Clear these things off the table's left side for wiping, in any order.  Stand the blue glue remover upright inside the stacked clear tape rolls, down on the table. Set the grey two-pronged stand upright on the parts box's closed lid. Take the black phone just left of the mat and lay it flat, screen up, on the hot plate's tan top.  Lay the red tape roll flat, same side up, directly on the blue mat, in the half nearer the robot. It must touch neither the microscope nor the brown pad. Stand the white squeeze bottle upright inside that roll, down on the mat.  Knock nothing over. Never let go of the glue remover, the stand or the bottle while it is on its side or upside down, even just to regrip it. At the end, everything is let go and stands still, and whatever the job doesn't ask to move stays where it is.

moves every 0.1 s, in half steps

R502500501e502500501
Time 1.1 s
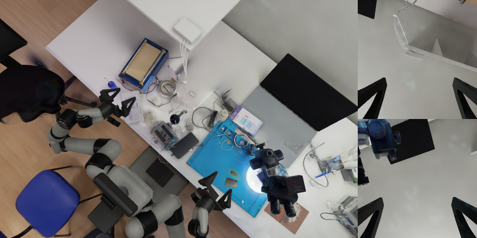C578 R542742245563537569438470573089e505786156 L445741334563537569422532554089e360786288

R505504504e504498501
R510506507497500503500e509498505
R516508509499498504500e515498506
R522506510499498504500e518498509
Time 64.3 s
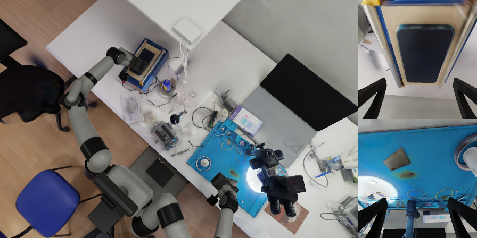C578 R558823241521595524426499567079e520724168 L441814401520592533414500552089e391740322

L452452456e433456458
L463476469
L483490487
L497494495
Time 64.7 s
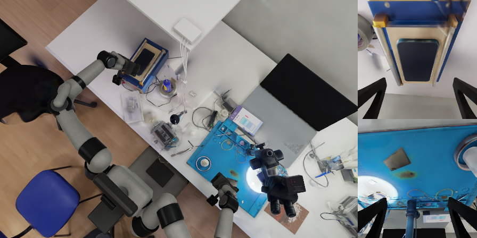C578 R558823241521595524426499567079e520724168 L435810395519592533414500551089e383734316

L501494502
L504494501
L504494501
L504496501
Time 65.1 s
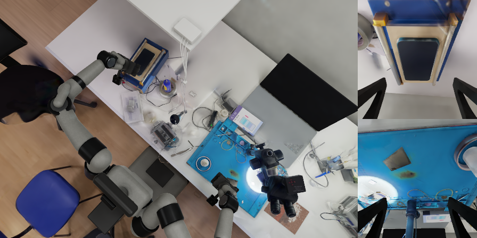C578 R558823241521595524426499567079e520724168 L435810395520592534414500551089e383734316

L504498501
hold
hold
hold
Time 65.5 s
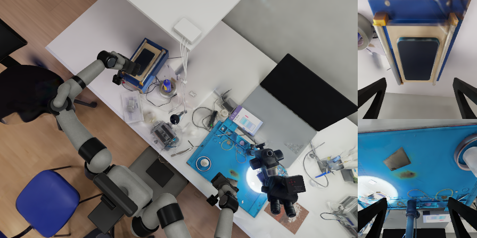C578 R558823241521595524426499567079e520724168 L435809395520592534414500551089e383734316

hold
hold
hold
hold
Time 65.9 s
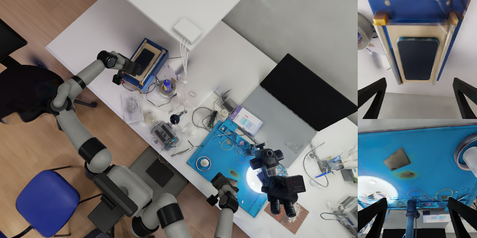C578 R558823241521595524426499567079e520724168 L435809395520592534414500551089e383734316

done
